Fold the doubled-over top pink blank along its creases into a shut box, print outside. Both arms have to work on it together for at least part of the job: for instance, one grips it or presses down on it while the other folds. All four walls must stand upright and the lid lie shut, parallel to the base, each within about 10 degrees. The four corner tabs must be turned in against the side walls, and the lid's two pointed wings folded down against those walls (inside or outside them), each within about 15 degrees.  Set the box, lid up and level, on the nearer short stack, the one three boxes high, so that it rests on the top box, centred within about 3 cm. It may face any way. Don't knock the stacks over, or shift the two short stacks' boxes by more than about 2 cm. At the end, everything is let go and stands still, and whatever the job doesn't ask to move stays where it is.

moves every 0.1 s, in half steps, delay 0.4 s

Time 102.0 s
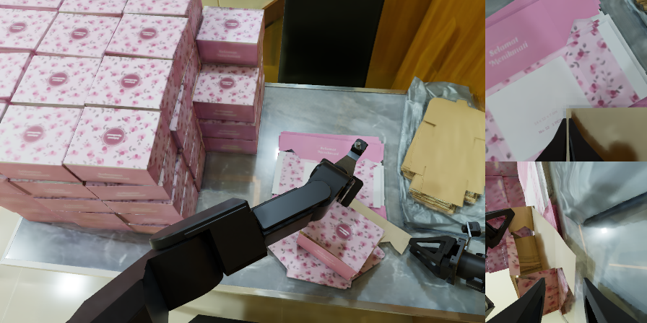C562 R584703301423540550531591474034e599647212 L546695337531588537577500437002e463637287

R520492500
R512494501
R506494501
R502496502
hold
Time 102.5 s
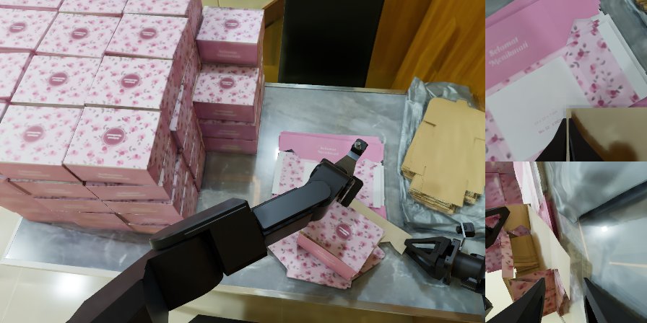C562 R582704301423541549531591474034e599646213 L546695337531588537577500437002e463637287

hold
R495500509
R488504516
R476502521
R468504520
R456506515
R450504516
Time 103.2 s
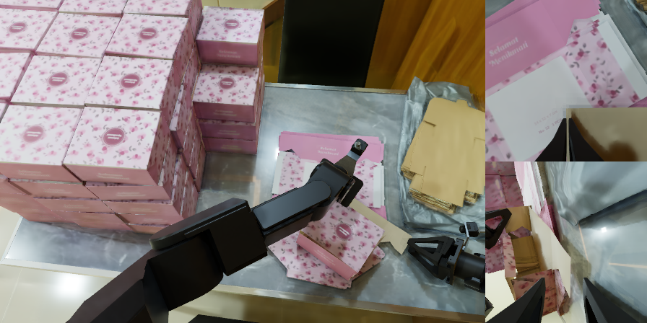C562 R583703303423540550531591475034e600646213 L546695337531588537577500437002e463637287

R459498513500496500465
R471498508502496500465 Le499492508
R478502501502496500480 Le499492508
R480506498
R480508498
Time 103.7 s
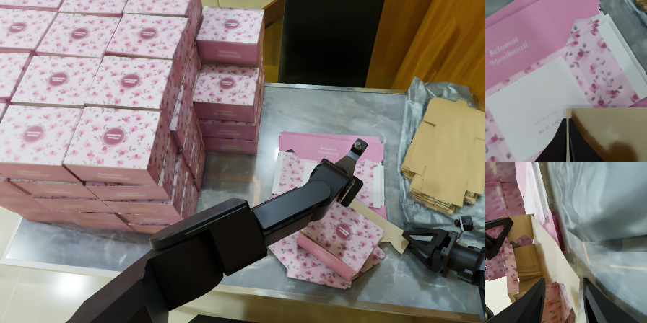C562 R580703306424541551531591473011e599647215 L546695337531588537577499437002e463637287

R480508498
R482506498
R482506498
R482506498 L500498502502500500524
R486504498 L500498500500500500524
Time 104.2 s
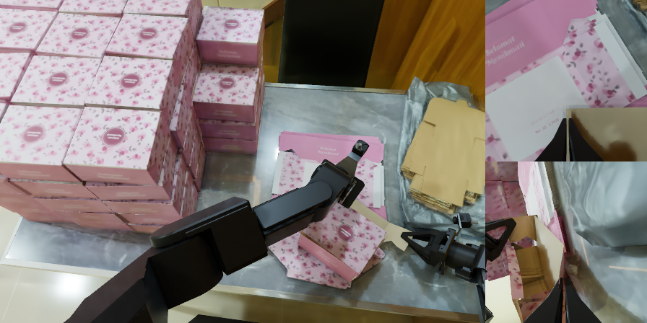C562 R580703307424541551532591473002e599647215 L547695337531588537577499437002e463637287

R490504497 L502498498500500500518
R505504495
R510502497
R510502497
R510500499
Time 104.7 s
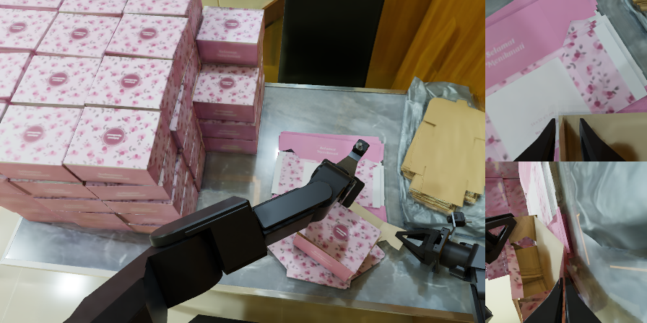C562 R576703307423540550531592475002e598648215 L547695337531587538577500436024e463636288

R506498499493500493499 L495488495
R504494502488500487499 L491476491
R500488502487500477499 L486456482
R498484500485498472499 L473448477
R495482495486498467499 L467444476506502497500
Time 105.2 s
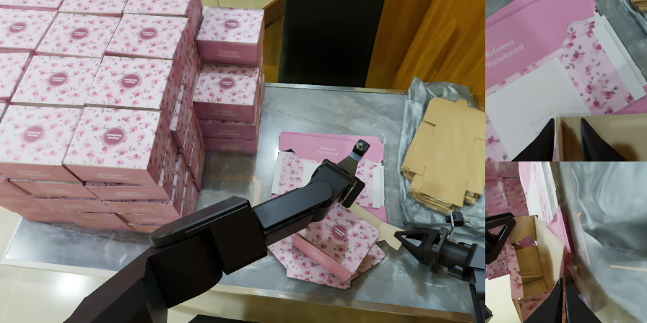C562 R576703307424542549532591473002e598647215 L547694336531588537577500436024e462637288

R493480493488498465499 L465446474507502493500
R487480491492500463499 L454458469509502491500
R485480492495500462499 L444472466509502491500e422518487
R483480490500500464499 L437482465509502491500e417518482
R481482490502500464499 L438480469511502491500
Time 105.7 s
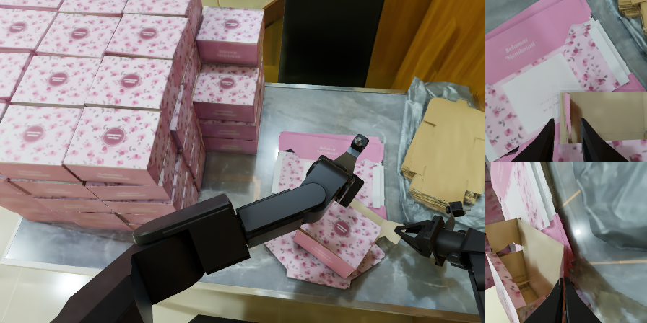C562 R576700309439566543553575460002e602645214 L541680332533586539577500436024e453637289

R480484486510502465499 L438480467511500489500
R480484484516502466499 L437484465509500489500
R477490475521500471499 L433490466509498491500
R471492475525498477499 L430492470511496491500
R473498473526498479499 L432494468511496491500
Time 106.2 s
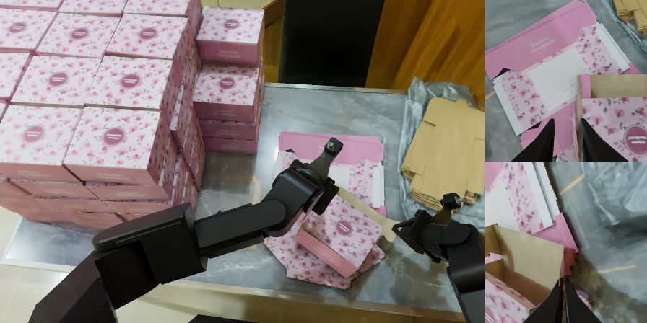C562 R574696310468583546574552458002e603644212 L527673327540579547577500436024e435640285

R469500474526498481499 L430496468509496491500
R471504473526498481499 L430496470509496491500
R471506473526498481499 L428496470509496491500
R473510473524498481499 L430496470509494491500
R473512475520498483499 L436498471507496493500
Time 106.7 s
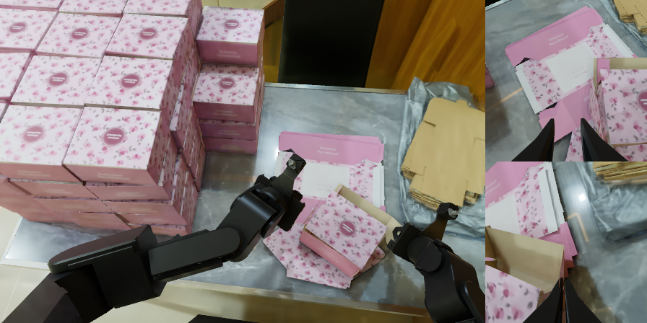C562 R573693306491575566586539467002e600645204 L512670320545570556578500437024e417643277

R479512478513500490499 L455500479505498495500
R479514478515500488499 L475502489
R479512478524498481499 L491504495
R475522473524498481499 L496504497
R480528470520502482499e460516469 L496506497
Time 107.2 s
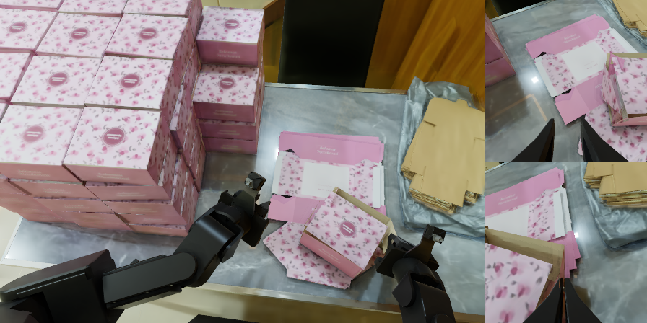C562 R569691303505555583593527476002e595648195 L497668315548561563580500440024e403642267

R483528476520502482499e461518474 L496506497
R485528478520502483499 L496506497
R494526483509502489499 L496506497
R496526482507502491499
R492518485514500486499
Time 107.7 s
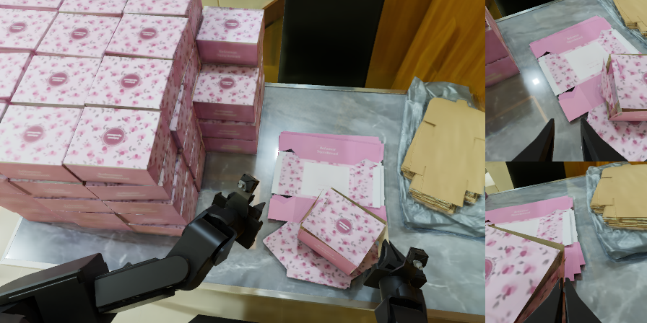C562 R565691299513530595598513482002e589650190 L496668315548561563580499440024e401642266

R492528483505500493499
R490526483503500496499
R494518487509502491499
R492522487507502491499
R492524487505502495499
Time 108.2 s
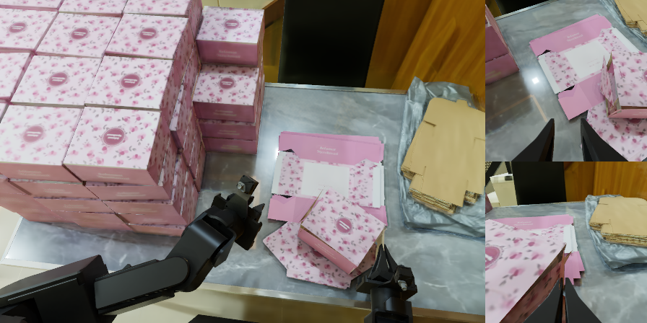C562 R564693298516516597599504484002e585652189 L496668315548561563580499440024e401642265

R497516490
R499514494
R497510494
R498510496
R498510496
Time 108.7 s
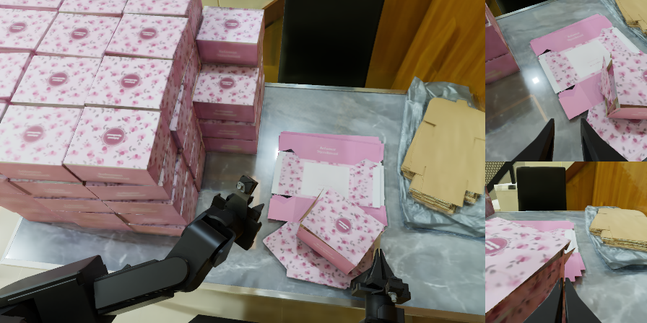C562 R563694296517507598599499483002e582654189 L496668315548561563580499440024e401642265

R498510496
R500510496
R500510496
R502508496
R502508496
R502508496
R502508496
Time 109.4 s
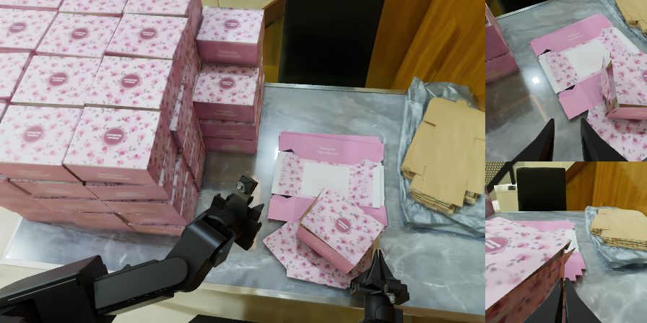C562 R562695296517508598599500483002e582654189 L496668315548561563580499440024e401642265

R502506496
R502496498
R502486500
R501466508
R499448512
R498426530504494500499
R500408548508488497499
R500394568514486496499
R498384583516486498499
R495380589516484498499
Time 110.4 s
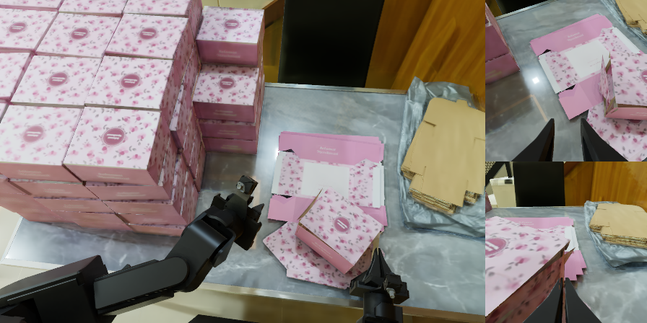C562 R562693297517515597598500482002e583653190 L496668315548561563580499440024e401642265

R494384583516484498499
R496390581514484498499
R492394582512484499499
R488398584512482501499e524488570
R486402586512480501499e521488572
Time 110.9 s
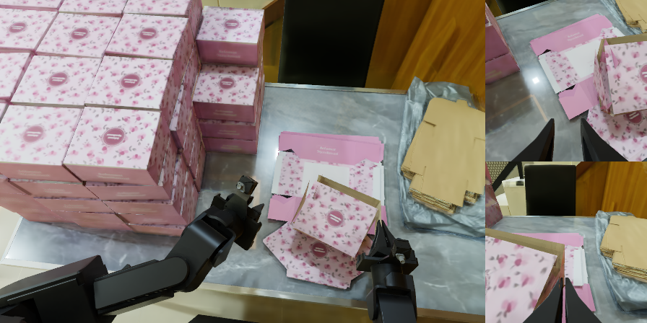C562 R562677312508515599600499492002e590652199 L496668315548561563580499440024e401642265

R492406586512482501499
R496404587512484499499
R500410585510484497499
R498414583510484497499
R491426576510484497499
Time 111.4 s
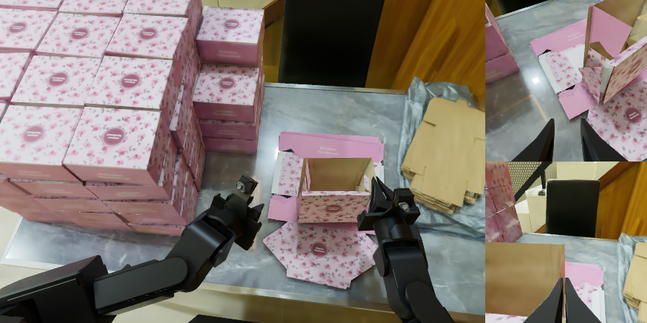C562 R556661330491514599600501509002e595649215 L496668315548561563580499440024e401642265

R488434572508484499499
R491448556506488499499
R485450556508490499499
R473454562506486501499
R470454556506488501499
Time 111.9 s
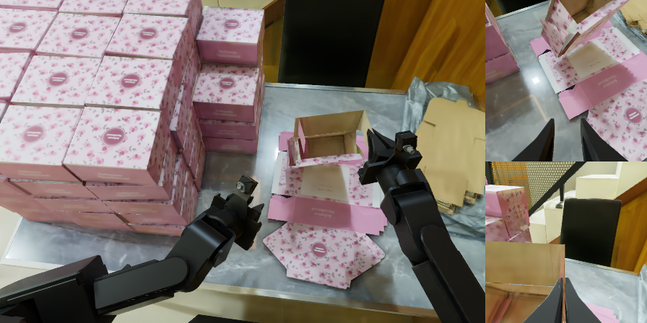C562 R553648350476512596597500524002e597644234 L496668315548561563580499440024e401642265

R474452551508490501499
R477460543506488501499
R477464543506490501499
R484460532508494501499
R485462524506494501499
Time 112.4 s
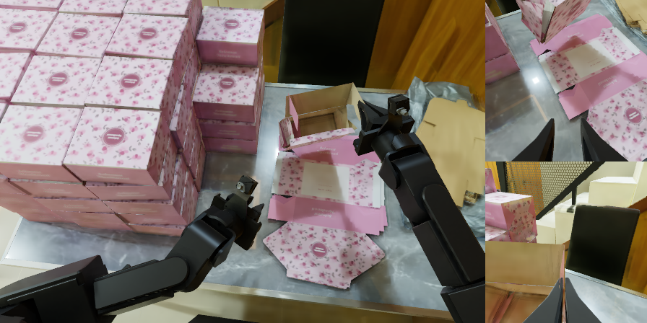C562 R549643361468512594595499532002e596640246 L496668315548561563580499440024e401642265

R484466522506494501499
R485462524508494503499
R484460520508494503499
R486464516506496501499
R488462516506496501499
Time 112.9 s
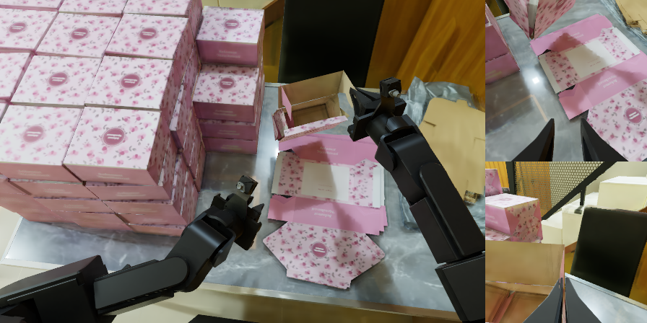C562 R546643368463513592593499537002e595638253 L496668315548561563580499440024e401642265

R484460518508494503499
R486460518508494503499
R490464513506496501499
R491466507508498501499
R490466503508498501499e495500505
